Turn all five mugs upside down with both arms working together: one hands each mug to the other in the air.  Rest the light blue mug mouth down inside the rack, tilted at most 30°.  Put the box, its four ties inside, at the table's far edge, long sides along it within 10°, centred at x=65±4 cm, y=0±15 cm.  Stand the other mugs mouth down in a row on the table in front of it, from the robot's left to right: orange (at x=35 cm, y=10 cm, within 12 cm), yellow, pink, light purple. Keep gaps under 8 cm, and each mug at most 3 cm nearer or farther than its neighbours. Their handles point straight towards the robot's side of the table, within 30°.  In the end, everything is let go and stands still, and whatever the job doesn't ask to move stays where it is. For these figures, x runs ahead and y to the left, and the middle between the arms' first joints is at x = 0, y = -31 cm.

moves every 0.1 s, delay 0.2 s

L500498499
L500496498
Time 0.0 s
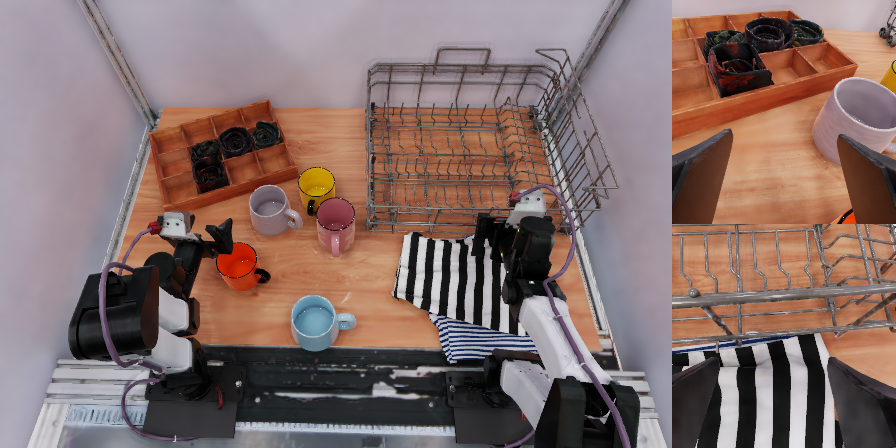C560 R588711370515549586599492487087 L425708377514498599598487485087

L499490496
L499482494
L505484495497501501500
L511492498492503501500
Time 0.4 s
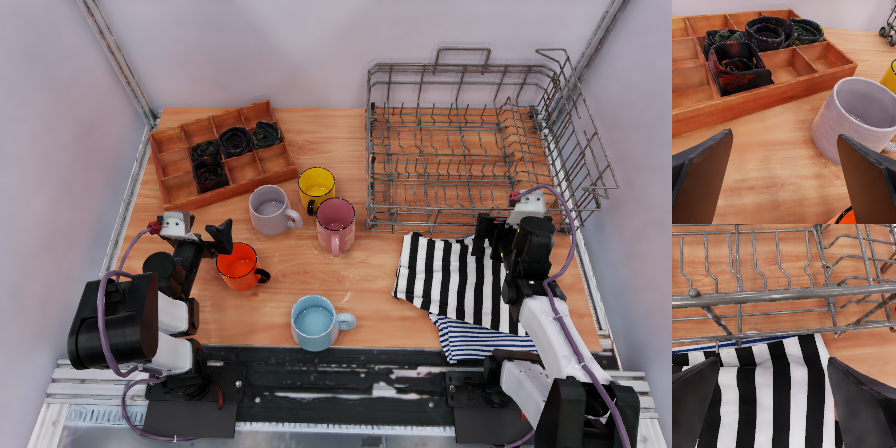C560 R588711370515549586599492487087 L425706376514497599598487486087

L524508504482505503482
L535522508475507505482
L542530504470507507469
L539532498468505510481
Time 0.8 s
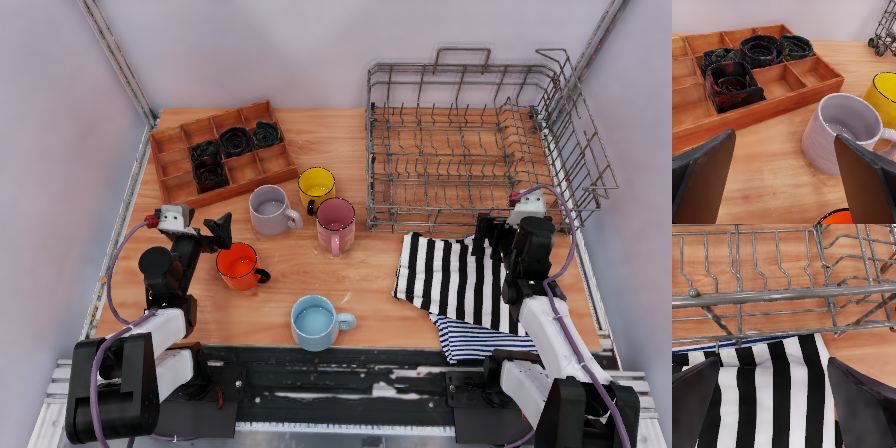C560 R588711370515549586599492487087 L431700377519502598597488481070

L536527487469504513472
L534520481471504515484
L530515472473503515488
L527513466475503516500
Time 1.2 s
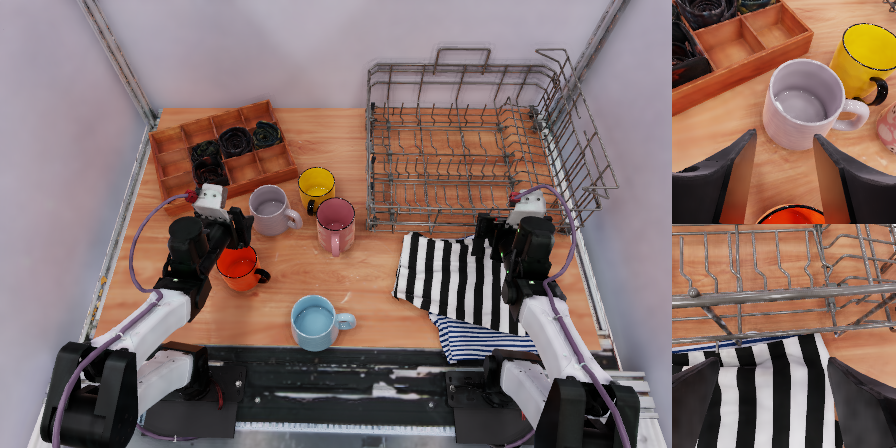C560 R588711370515549586599492487087 L447705376528531591596490474037

L515511470480501513500
L513507467482501512500
L512504465482500511500
L514499466484501510500
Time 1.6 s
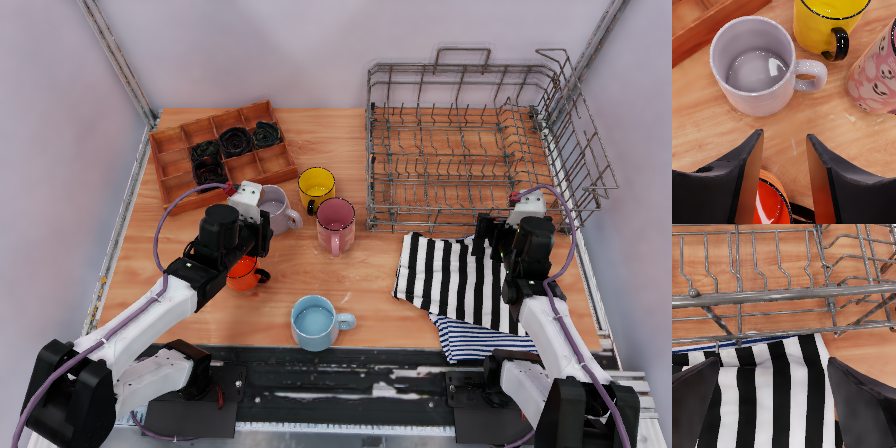C560 R588711370515549586599492487087 L456707368528552580595498468036

L517496462484502509500
L512499460484501510500
L511501456483501510500
L509502453483501511500
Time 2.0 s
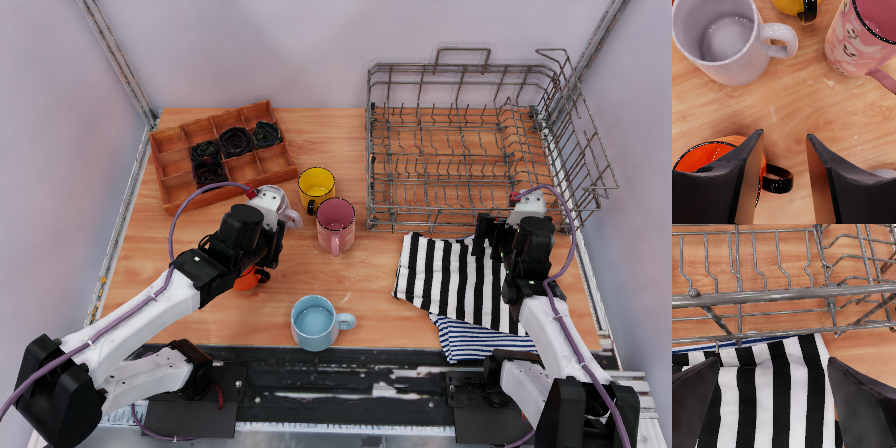C560 R588711370515549586599492487087 L465705357528567569592502462036

L507501452483501511500
L505501451483501512500
L500501464487499509500
L496501465489498510500
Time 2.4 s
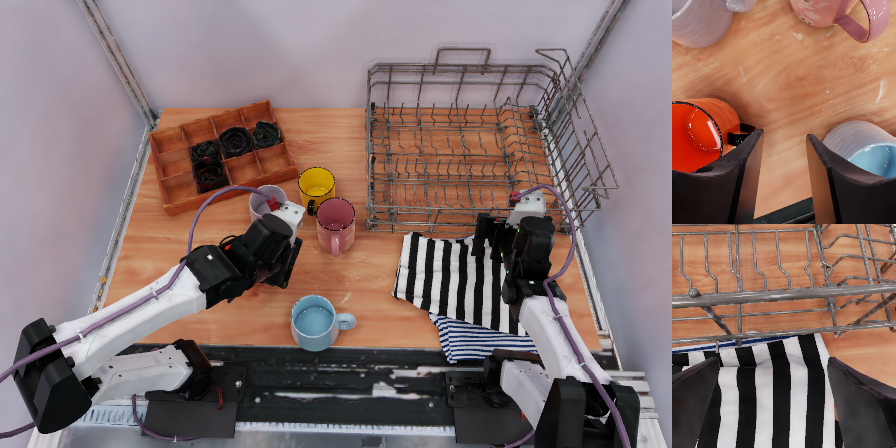C560 R588711370515549586599492487087 L470704345526577558589504455036

L494501467490498510500
L497499466491500510500
L498498469492500508500
L495499475493499507500
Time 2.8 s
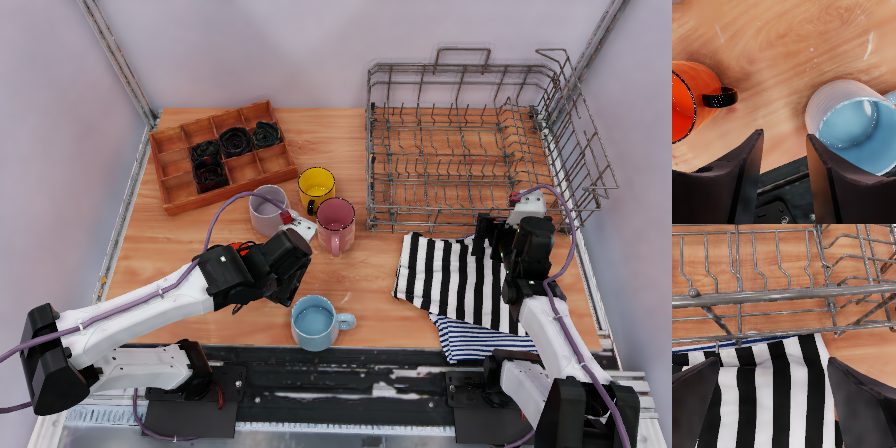C560 R588711370515549586599492487087 L472704334520585548587507451036

L494498484495498506500
L494501489496498505500
L496504491497498505500
L497506491498499504500
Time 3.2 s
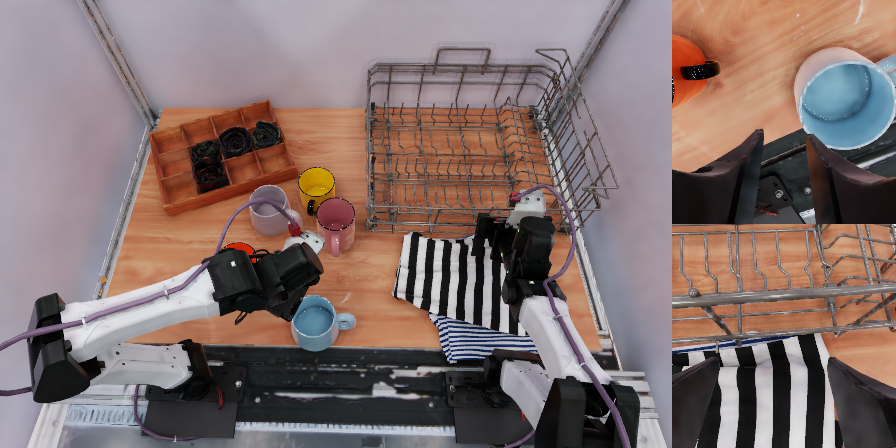C560 R588711370515549586599492487087 L471704329517588544587508451036

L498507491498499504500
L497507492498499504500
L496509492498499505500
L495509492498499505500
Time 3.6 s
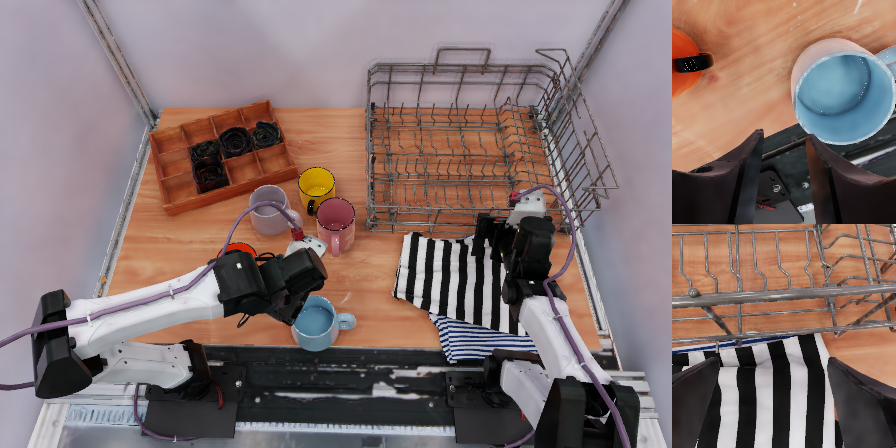C560 R588711370515549586599492487087 L472706327516589542586508450036

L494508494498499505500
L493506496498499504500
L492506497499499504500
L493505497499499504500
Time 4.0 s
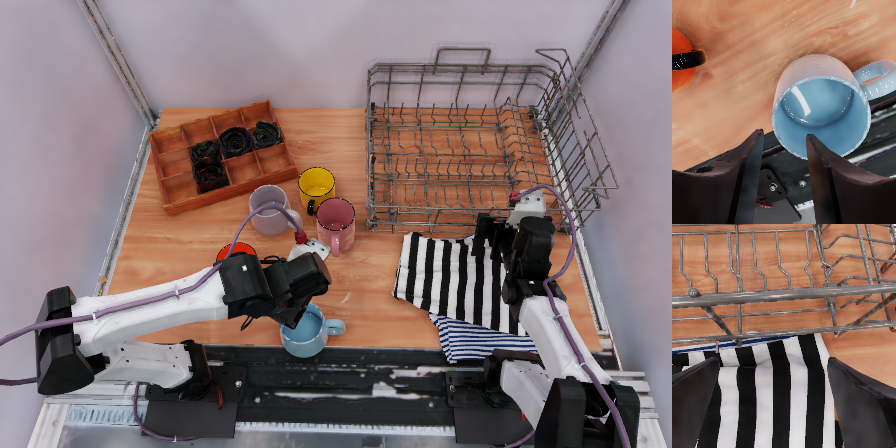C560 R588711370515549586599492487087 L473707326515590541586509450036

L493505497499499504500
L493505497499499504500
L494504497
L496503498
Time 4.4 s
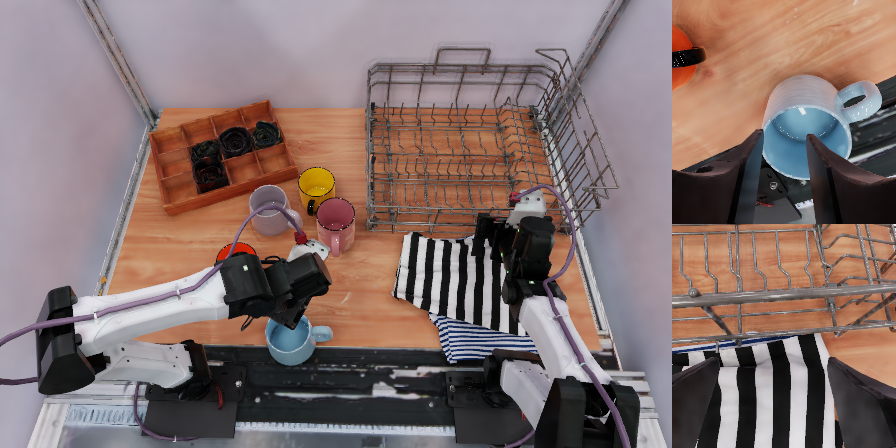C560 R588711370515549586599492487087 L472707326513591540586510450036

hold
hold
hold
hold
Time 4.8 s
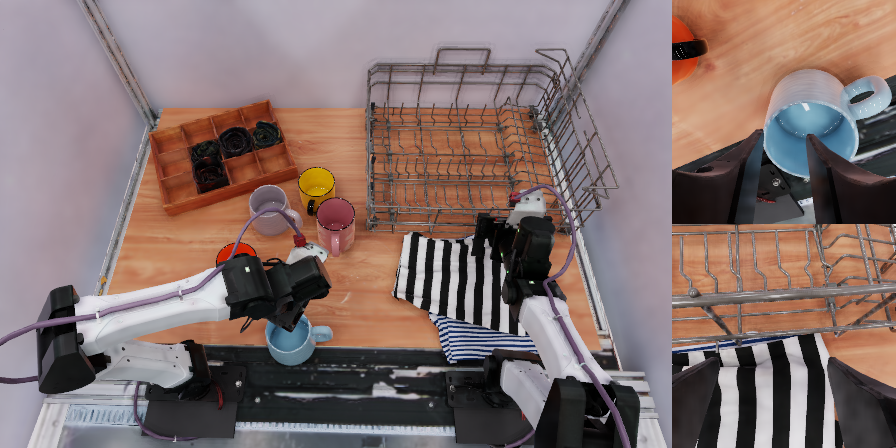C560 R588711370515549586599492487087 L471708325511591540586511451036

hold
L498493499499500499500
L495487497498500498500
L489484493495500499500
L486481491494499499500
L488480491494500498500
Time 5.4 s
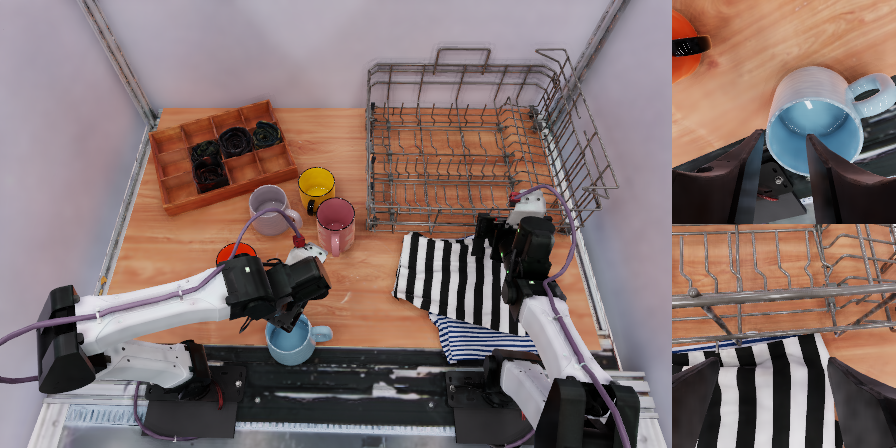C560 R588711370515549586599492487087 L469708324508592539586513450036

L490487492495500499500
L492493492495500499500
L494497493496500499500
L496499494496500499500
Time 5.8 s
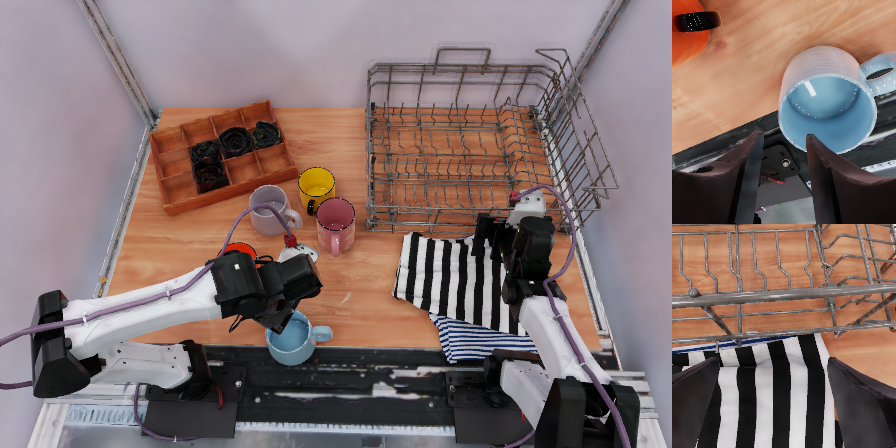C560 R588711370515549586599492487087 L465706322506594535586513451036

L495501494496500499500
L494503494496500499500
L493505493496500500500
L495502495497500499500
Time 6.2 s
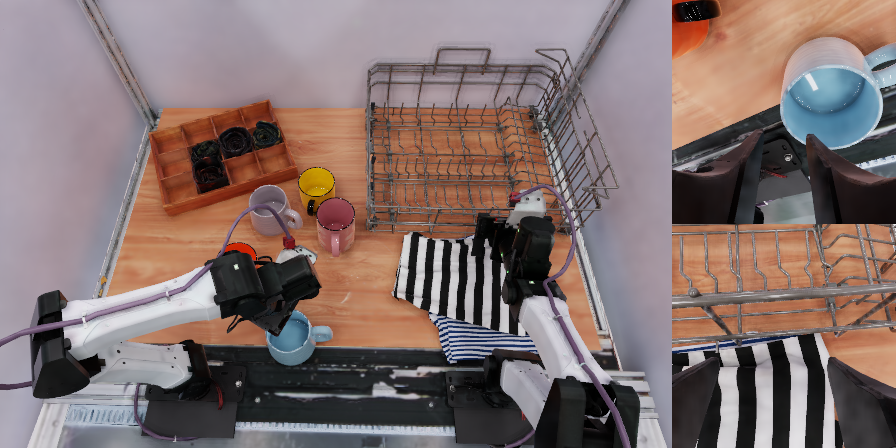C560 R588711370515549586599492487087 L464706321505594533586513450036

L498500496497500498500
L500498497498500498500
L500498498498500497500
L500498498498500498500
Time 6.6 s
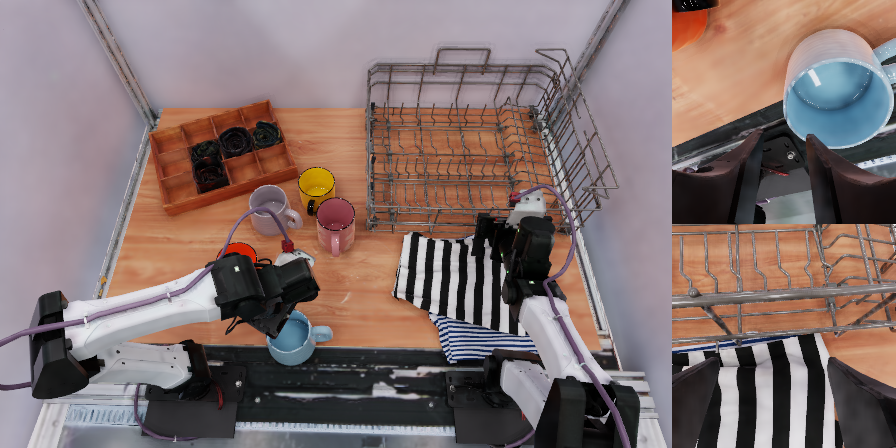C560 R588711370515549586599492487087 L463707320504595532586514450036

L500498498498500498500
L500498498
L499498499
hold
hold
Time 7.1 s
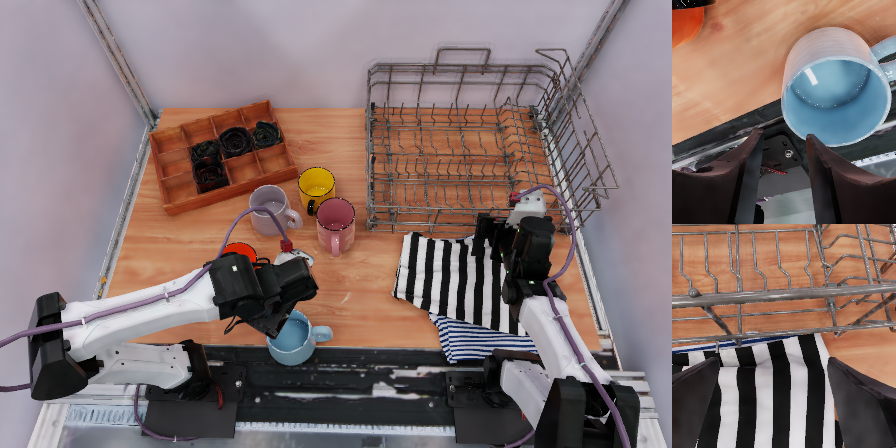C560 R588711370515549586599492487087 L463707320505595530586511450036

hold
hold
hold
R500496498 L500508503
